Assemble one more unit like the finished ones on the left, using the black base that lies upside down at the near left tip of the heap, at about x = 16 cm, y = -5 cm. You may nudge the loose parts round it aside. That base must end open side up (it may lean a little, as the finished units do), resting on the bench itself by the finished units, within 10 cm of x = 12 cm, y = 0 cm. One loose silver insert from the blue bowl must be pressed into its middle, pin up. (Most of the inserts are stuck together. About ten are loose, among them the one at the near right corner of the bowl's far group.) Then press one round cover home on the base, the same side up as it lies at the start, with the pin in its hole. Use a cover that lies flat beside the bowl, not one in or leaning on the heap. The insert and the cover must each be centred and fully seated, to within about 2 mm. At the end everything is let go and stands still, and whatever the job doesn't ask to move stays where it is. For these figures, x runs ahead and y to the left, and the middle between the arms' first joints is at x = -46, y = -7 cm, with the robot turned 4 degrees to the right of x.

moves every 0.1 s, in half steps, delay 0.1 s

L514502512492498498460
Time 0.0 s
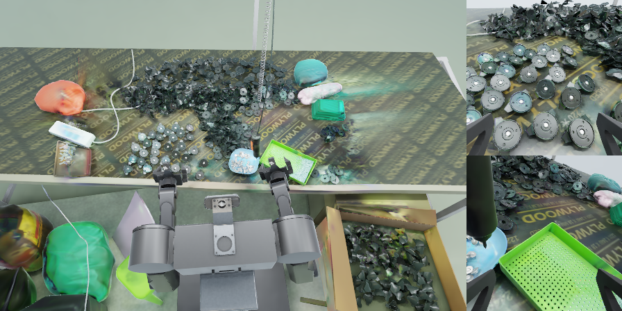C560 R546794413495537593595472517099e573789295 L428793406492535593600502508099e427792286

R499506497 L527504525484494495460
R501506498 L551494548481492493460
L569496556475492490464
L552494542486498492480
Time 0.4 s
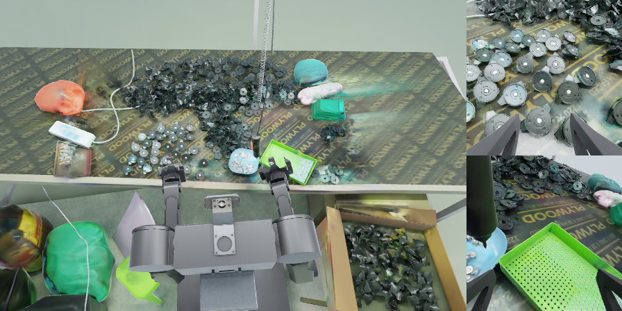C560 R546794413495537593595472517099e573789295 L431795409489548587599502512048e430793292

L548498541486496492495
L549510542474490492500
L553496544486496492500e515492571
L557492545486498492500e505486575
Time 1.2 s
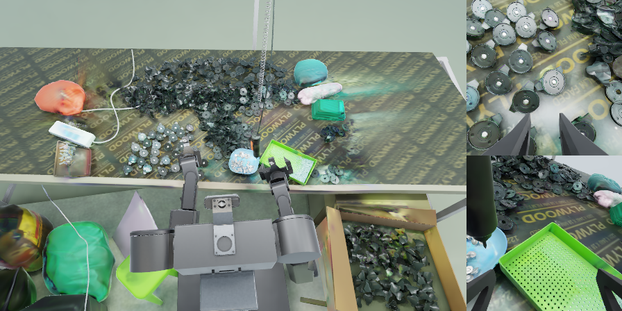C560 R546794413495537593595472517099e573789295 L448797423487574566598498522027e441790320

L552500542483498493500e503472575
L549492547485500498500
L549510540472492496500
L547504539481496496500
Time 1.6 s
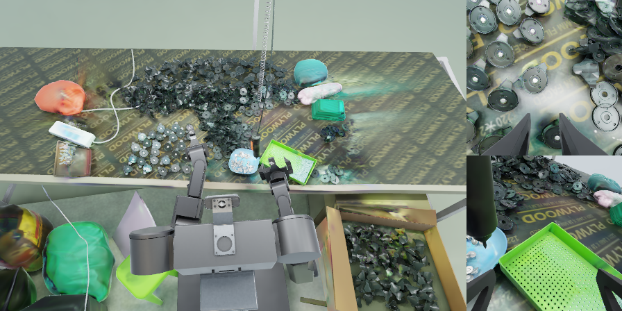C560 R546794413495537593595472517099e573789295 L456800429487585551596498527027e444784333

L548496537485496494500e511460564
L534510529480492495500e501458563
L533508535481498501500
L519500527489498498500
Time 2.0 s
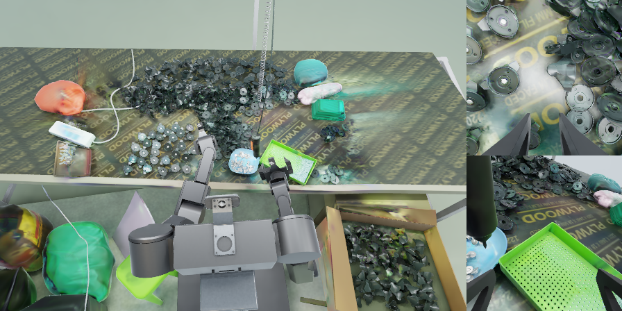C560 R546794413495537593595472517099e573789295 L465801436489591539595498531027e448777345

L526510515492500498500
L526516511492498498500e500476528
L524512514493498496500e494474531
L508502518
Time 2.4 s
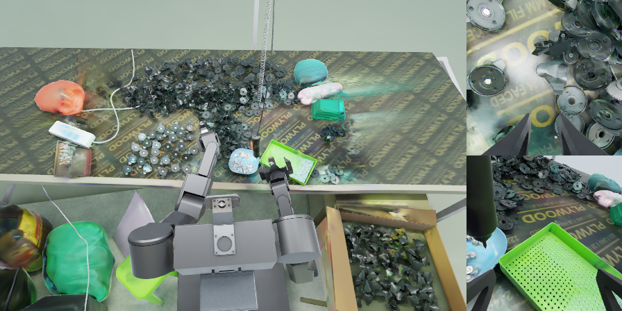C560 R546794413495537593595472517099e573789295 L469804438491594532594498533027e449773351

L499506513497498501500
L501510510495496501500
L506506513e492476526
L511500513498498499500e489476526
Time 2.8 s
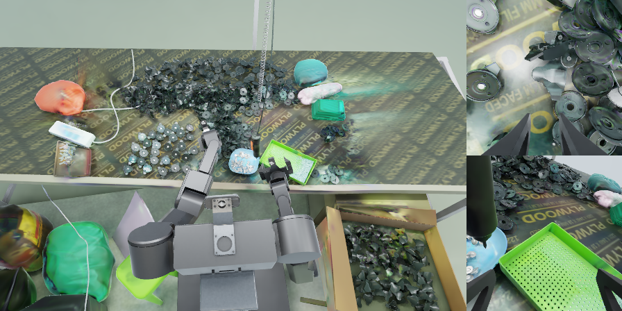C560 R546794413495537593595472517099e573789295 L470807439491595529594499534027e449770354

L497494512500502507500
L485496510
L487496506
L491494508
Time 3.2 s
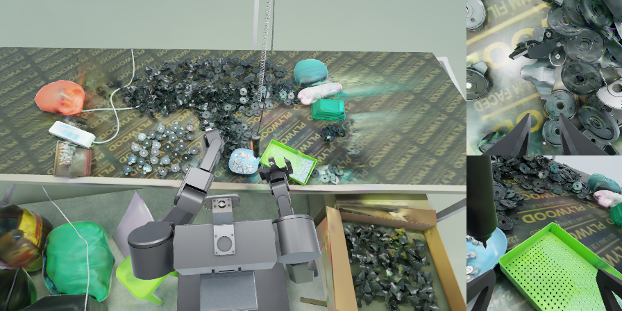C560 R546794413495537593595472517099e573789295 L472807440491596528594499534027e448768357

L489494507
L492494507
L496496502
hold
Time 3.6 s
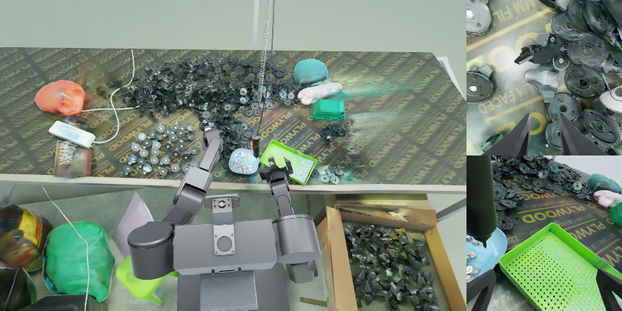C560 R546794413495537593595472517099e573789295 L471806440490595528594500534027e448767357

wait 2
L501508503
L500518504501498498500
L503530502497496498500
L507532500497496498500
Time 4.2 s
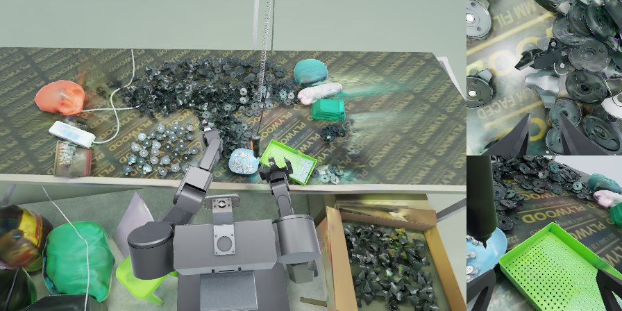C560 R546794413495537593595472517099e573789295 L470808442489595530594500535027e448767358

L510528499e500488512
L521518496498498496500e498488511
L506510501
L498512503
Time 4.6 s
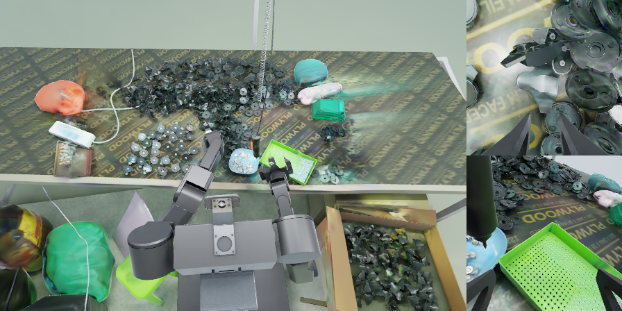C560 R546794413495537593595472517099e573789295 L471813442489595529593499537027e448766359

L501518498
L504514498
L506512497
L510512499e497490510
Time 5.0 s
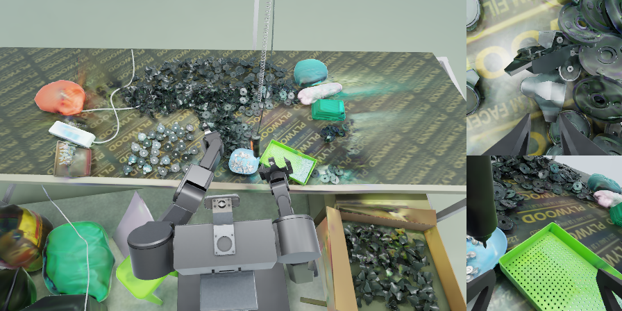C560 R546794413495537593595472517099e573789295 L470815442488595529593501538027e448765359

L511510497e497490510
L495500501
L492506498
L497504498
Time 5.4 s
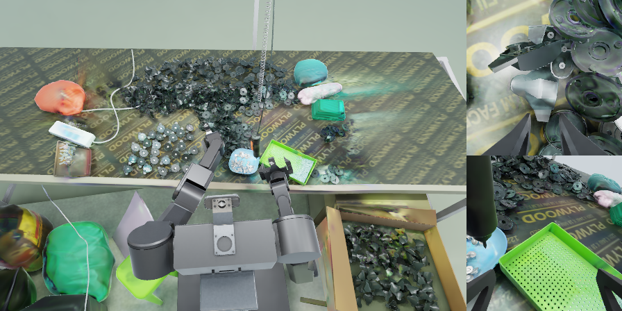C560 R546794413495537593595472517099e573789295 L472816442490595528593498537027e447764360

L499504497
hold
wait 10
L501500498500498500480
L500500500500498500480
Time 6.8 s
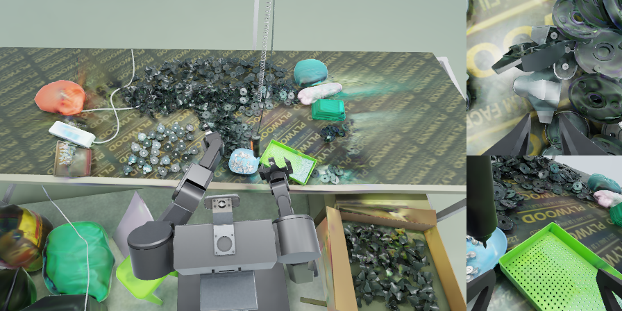C560 R546794413495537593595472517099e573789295 L471816442489595528593499538022e447764360

L504500500500500500491
L506502501501502498495
L504502500499502497495
L504500500500500500495
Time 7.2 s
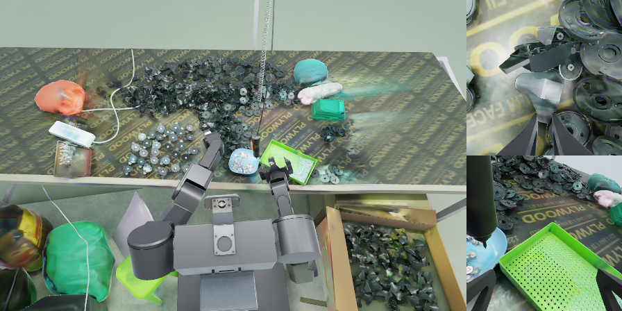C560 R546794413495537593595472517099e573789295 L471816442488595528592500539013e447764360

L504500500
L504502500
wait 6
R478498494496498507460 L504500493
R458494489493498517460 L505498487
R436488484490496525474 L508488482
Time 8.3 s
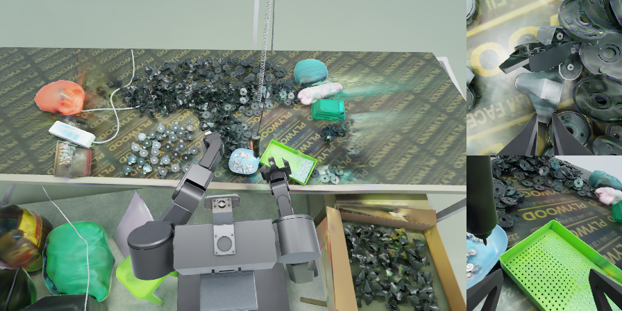C560 R545795412494539592595474517074e572790295 L471816442488595528592500539013e447764360

R419482481490494529494 L510488471
R438482487494494522500 L502494476
R440484488494496522500 L494478478504500489490e455514486
R433486484490496525500 L487460474505500480490e438516480
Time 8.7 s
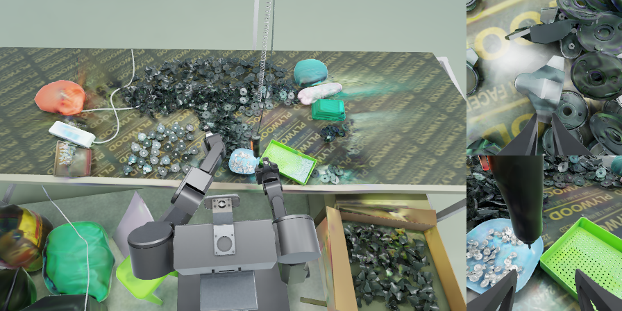C560 R533795409485545588597492521057e565792295 L473813437490596527592499539013e445767357

R435484485492494521500 L477460484510502487490
R436480486494494522500 L487464486510498478490
R435482485491496527500 L495464481507498467490
R440482488494496522500 L485470487508496474490e455512478
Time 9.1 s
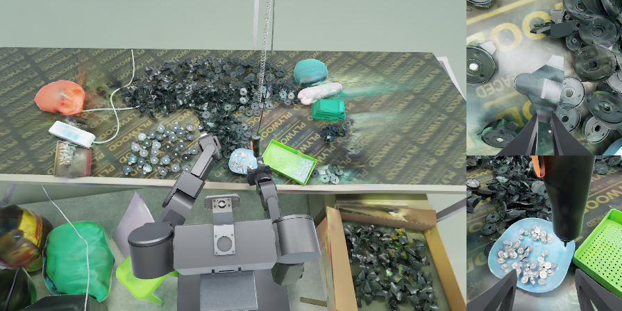C560 R522794406475549584597509524057e558793295 L470806434503595531591485538013e436770354

R434482490493494524500e475504511 L479476488508496474490e454512476
R431484488488494528500e479502516 L486476485510500471490
R448482493494494518500 L490484485507496476490
R448480502494496522500 L487488483505496475490
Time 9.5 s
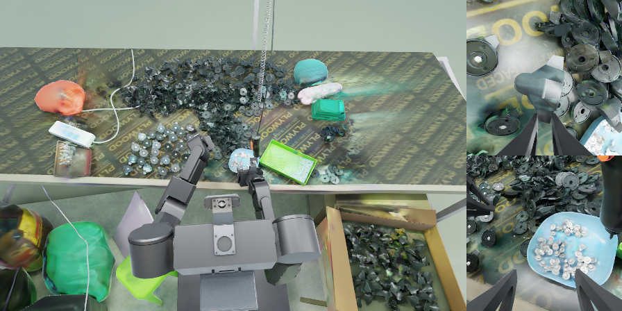C560 R510793403464550579593527525057e552794295 L468802431520591535586466539013e429773349

R438482503488496528500 L490482485508498466490e472522461
R431482508488494532500e480502535 L478482483509494464490e469526450
R431488511485494533500e493500540 L470484480510494467490
R442500513486492524500 L481482480510494462490
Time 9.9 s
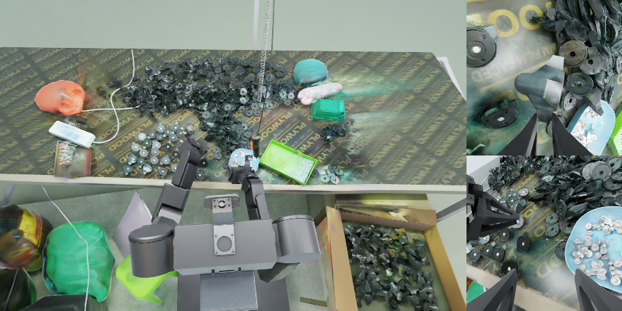C560 R497789403451547573583550524057e545794299 L467799429539583540575446538013e425778341

R445500515486492529500 L482482478509494464490
R442500517484494532500e488498537 L480482479508494463490
R448500523484496532500e496498544 L480482482509494461490
R448500518488492525500 L480484482508494463490
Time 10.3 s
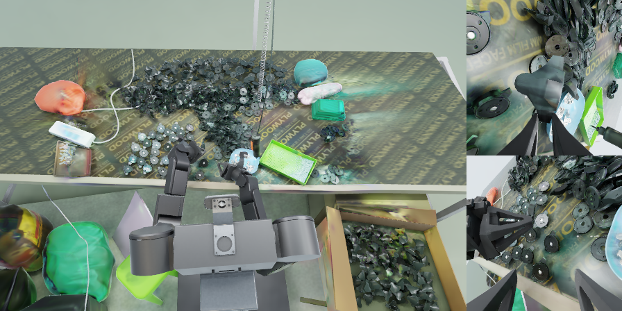C560 R486788405437541566568570521057e542794305 L464795425559566546557425535013e425783331

R451504518485494526500 L483484481508494463490e504520454
R443502518482494531500e488496537 L488482481509494461490
R446498522482496531500e496494544 L484486479508494466490
R451502520486492524500 L485486478508494463490
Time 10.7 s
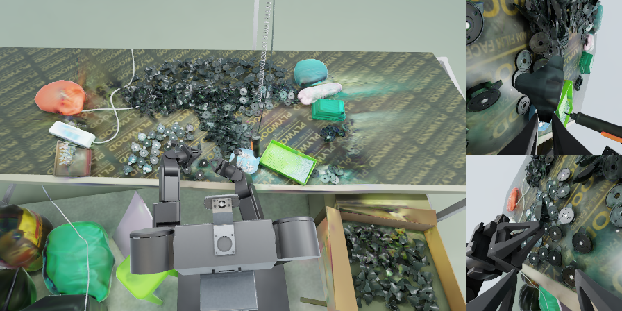C560 R475787408426532559549586515057e540793311 L460792423572546551535411531013e426786324

R458508517485494526500 L496484479509496461490
R473508515488498516500e509496528 L498492487503498474490
R480500519489498519500e518494536 L496494486502496476490e506508478
R484500521491492520500 L496488484506496466490e506508473
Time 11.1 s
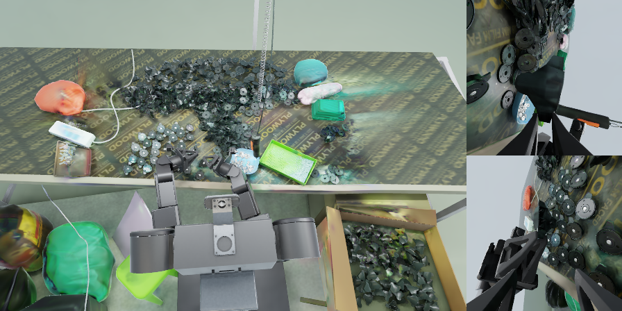C560 R467787410419523553532595507057e538792316 L458788420579526555514404526013e428789318

R493510519490498513500 L488504484502498480490
R495510520489498515500e515494527 L487504486500496479490
R486498517490496522500e519494532 L494494487503498474490
R494506522493496512500 L495496485503496474490
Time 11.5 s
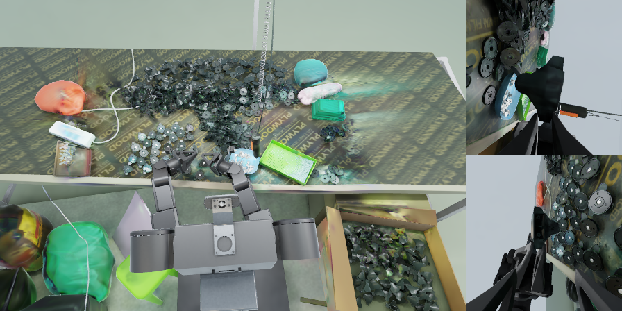C560 R465786413414514549517599501057e540792320 L456785418582511557498402522013e429790315

R502512513494498506500 L502504489500498484490e498504483
R498510511493498508500 L502500489500498484490e493502484
R495500516492498514500e517492526 L496502486500500484490
R496500523490498517500e519490534 L486502485502498480490
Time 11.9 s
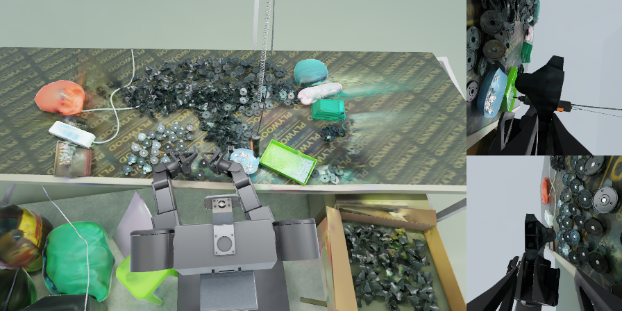C560 R464787415412508547508600497057e542791324 L457783417582498557485403519013e431791313

R497506517495494509500 L485502487501498482490
R501512510 L492506491499498490490
R501508505 L501504494499498495490e497502489
R501500505 L503502495e496502491
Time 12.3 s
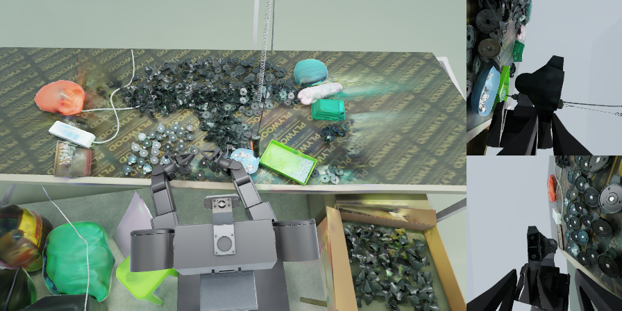C560 R463787417411504545501600493057e543790327 L454783416581491558477404518013e431791311

R501500505 L505506491
R502500504 L499504495
R502500504 L499504495
R501498505 L498502496
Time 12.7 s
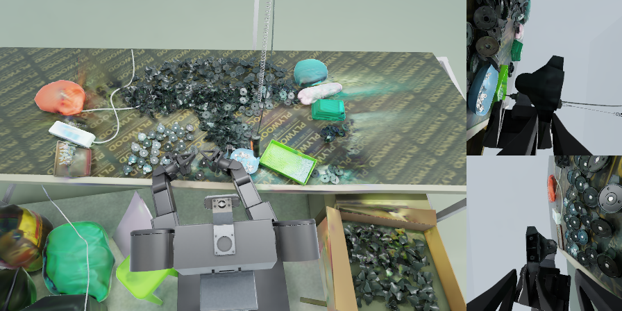C560 R463787417411504545501600493057e543790327 L455783415581491558476405518013e431791311

R501498505
hold
hold
hold
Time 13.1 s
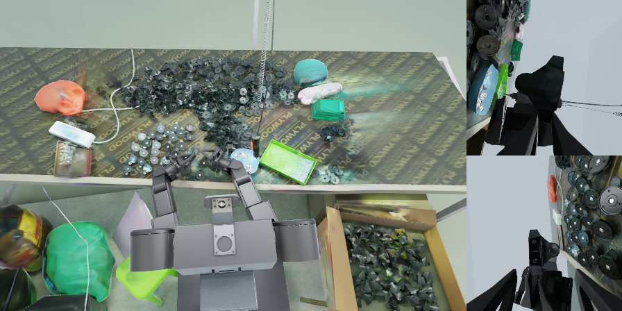C560 R463787418411504545501600493057e543789328 L455784415581490558475405518013e431791310

hold
R485500505
R471500511499500502500
R462498513498498503500
R460496509e496488535
R468498507e508488535
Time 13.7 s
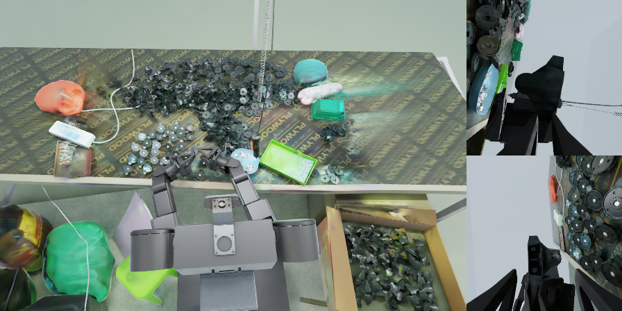C560 R459787420411502546498600492057e541788331 L455784415581490558476405518013e431791310

R477506500500494496500
R489510503
R486508504
R486502501e513490521
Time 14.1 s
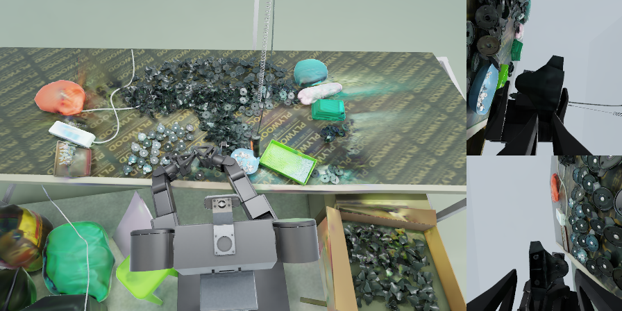C560 R455787422411502545498600491057e541787335 L455784415581490558476405518013e431791310

R486502501e516490525
R486506501503496495500
R494510503
R494506499
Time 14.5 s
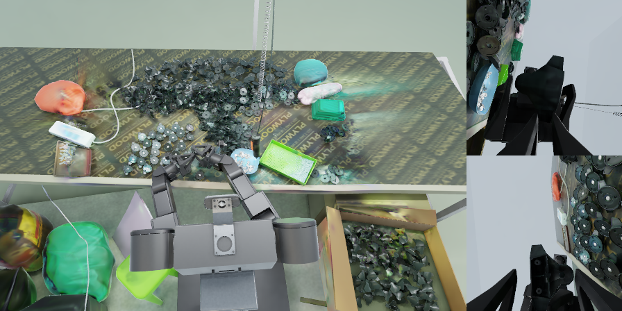C560 R453786423410502544498600491057e542785339 L455784415581490558476405518013e431791310

R495502497e509496508
R495502497e509496508
R499504497
R503504499
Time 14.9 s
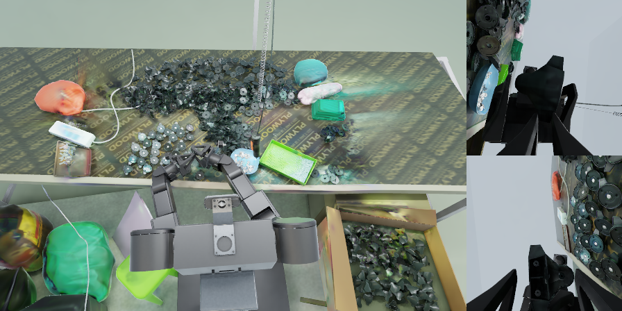C560 R452786422410501544497600491057e542785340 L455784415581490558476405518013e431791310

R503504499
hold
hold
hold
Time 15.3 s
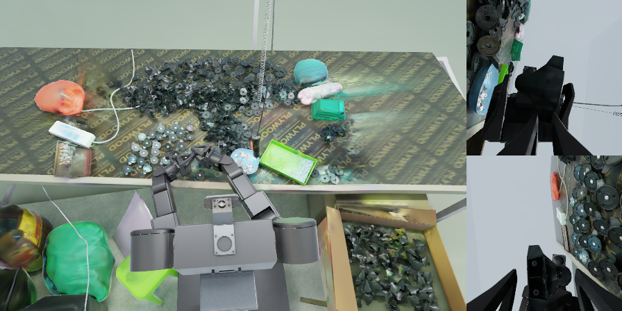C560 R452787422410502544498600491057e543785340 L455784415581490558476405518013e431791310

R498500499500500500471
R500500500500500500471
R500500500500500500484
R500498500500500500489
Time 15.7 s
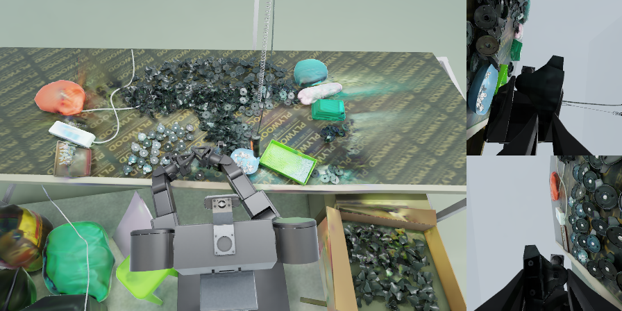C560 R452787422410502544498600491040e543785340 L455783415581490558475405518013e431791310

R500498500500500500489
R500498500502500501489
hold
hold
hold
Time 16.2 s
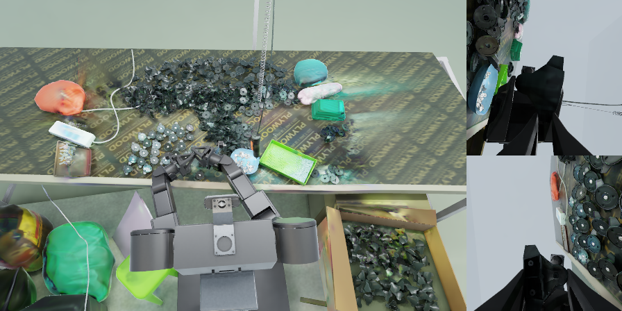C560 R452787422410502544498600491040e543785340 L455783415581490558476405518013e431791310

hold
L500500500500500500518
L500500500500500500518
L500500500500500500514
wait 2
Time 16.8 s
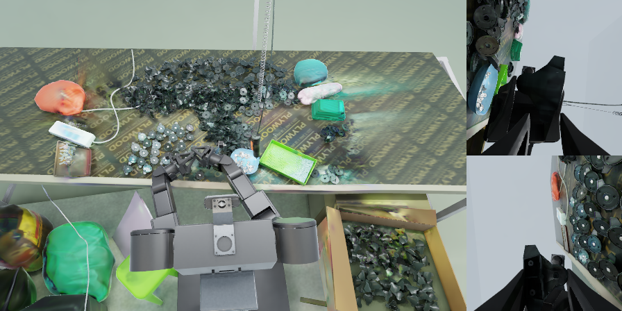C560 R452787422410502544498600492040e543785340 L455783415581490558476405518029e430791310

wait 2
L485502489
L473502480
R502502504502500492490 L457504475510504506500
R505504507506498482490e524486526 L453498477521508512500
R507504511511496474490e535480539 L459500490523510516500e435484501
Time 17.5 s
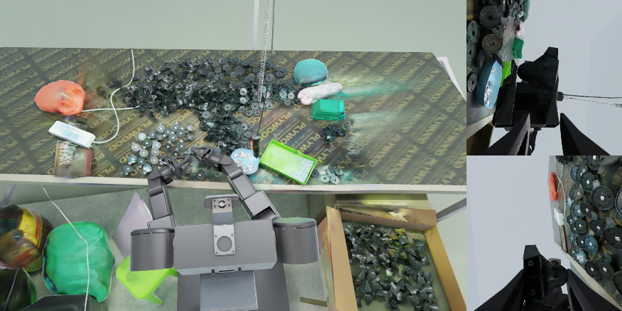C560 R452789422410505544502600491040e544784341 L450784411583490555480403513029e426791307

R512496516515496467490 L469504498525510517500e432480509
R505492515516496468490 L481510501523514520500
R501490510515494470490 L485502505525514517500
R505494512514496469490 L487492515528514516500e448472537
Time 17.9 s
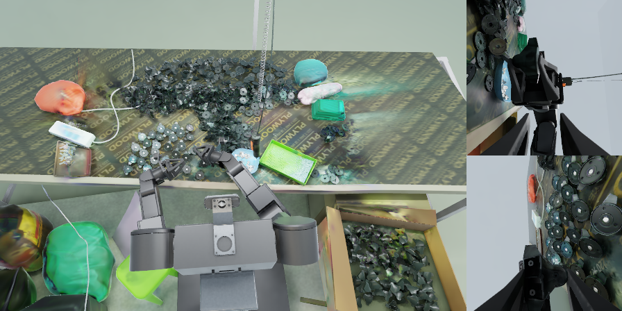C560 R454792425413524543525597498040e549780348 L444785408588491546493400495029e415787307

R508494514515496470490 L481488517528512519500e439466538
R506496513515494470490 L477498512526514522500
R506496513515494467490 L482498511527514518500
R507496516515496467490 L485496514527512518500e460466542
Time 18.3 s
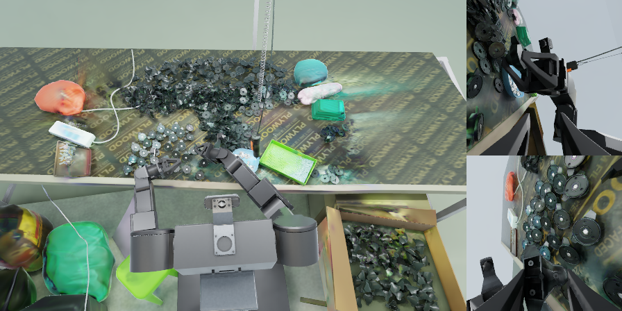C560 R457794428420541544548588506040e551776354 L440784408593494536504404474029e406782313

R504494514514494469490 L480496514527512520500e449460540
R503498511514494469490 L476496509526514522500
R506498513514496469490 L485492514527512518500
R506500513514496469490 L496492511528512516500e474468541
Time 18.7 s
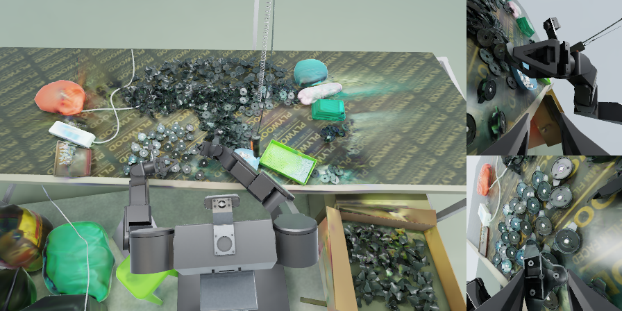C560 R458796430431556546567573513040e551770361 L436785408596502526515413454029e399777319

R505498515515494467490 L497494510528512516500e466462538
R506502513513494466490 L494498506526514522500
R509504517512496468490 L499494509527512518500
R508510514512496468490 L507492508529512517500
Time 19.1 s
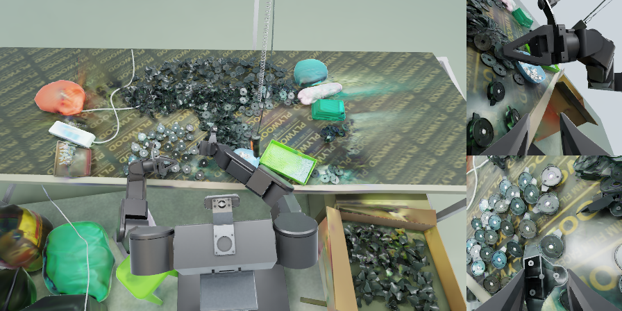C560 R460796433444566549582553522040e550764368 L436785407598510518520427435029e394772325

R507514516511496465490 L508496507528512519500e477464535
R505516515511496465490 L506496506527514520500e473460535
R501514514513496466490 L498500503527516525500
R492522509510496467490 L504494509528512519500
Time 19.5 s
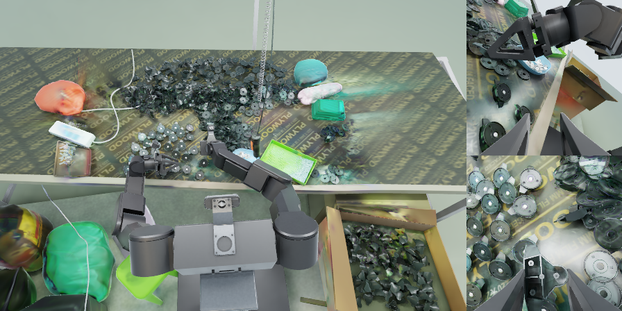C560 R464800436461574554592529526040e547757373 L437786406597520512522445419029e391767329

R491530508510496467490 L509494508528512519500
R492534509510496471490 L509490508524510514500e487474523
R496532507506498478490 L509484512520508509500e484472523
R500526507506500482490 L499490506515510513500
